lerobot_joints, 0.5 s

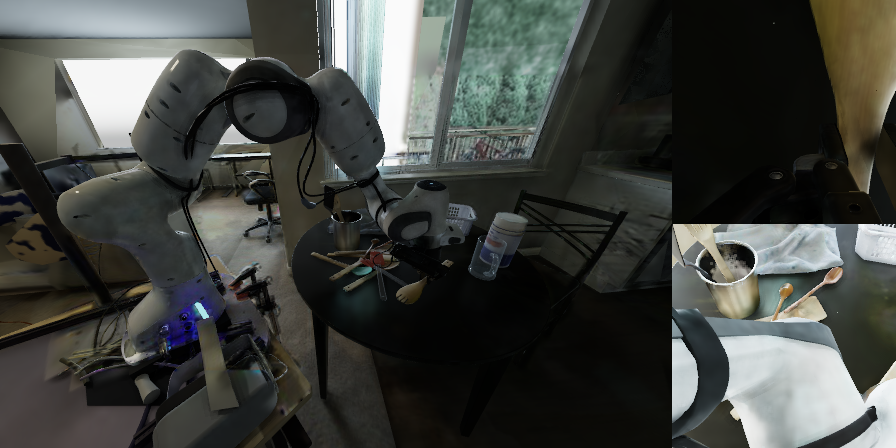R joints -47 45 16 -104 -11 158 -23, 598 -345 96, 21 -1 -98, 5 100 0, 21. Camera 11 -574 592, 58 67 -45, 75 -66 -3
{"j1.pos": -47.1, "j2.pos": 45.3, "j3.pos": 16.4, "j4.pos": -103.8, "j5.pos": -10.8, "j6.pos": 158.4, "j7.pos": -22.9, "grip.pos": 24}

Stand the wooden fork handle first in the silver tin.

{"j1.pos": -47.2, "j2.pos": 42.7, "j3.pos": 17.5, "j4.pos": -106.4, "j5.pos": -8.6, "j6.pos": 156.9, "j7.pos": -21.2, "grip.pos": 0}
